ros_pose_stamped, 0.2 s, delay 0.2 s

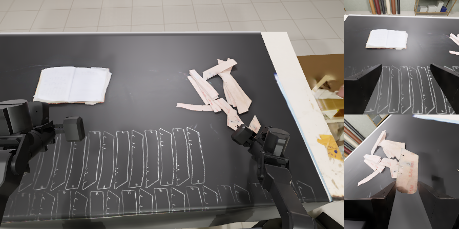R 357 -346 92, 79 -7 -61, -43 -77 -46, 36. L 348 265 281, 76 -1 -65, 0 -100 1, 86. Camera 6 -43 851, 52 -2 -85, -5 -100 0
right_pose: {position: {x: 0.3571, y: -0.3461, z: 0.0918}, orientation: {x: -0.842, y: 0.315, z: -0.423, w: 0.115}}
right_gripper: {position: 0.0363}
left_pose: {position: {x: 0.3484, y: 0.2653, z: 0.2814}, orientation: {x: 0.908, y: 0.000, z: 0.420, w: 0.005}}
left_gripper: {position: 0.0860}

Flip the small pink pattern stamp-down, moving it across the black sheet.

right_pose: {position: {x: 0.3587, y: -0.3806, z: 0.1112}, orientation: {x: -0.815, y: 0.346, z: -0.443, w: 0.142}}
right_gripper: {position: 0.0340}
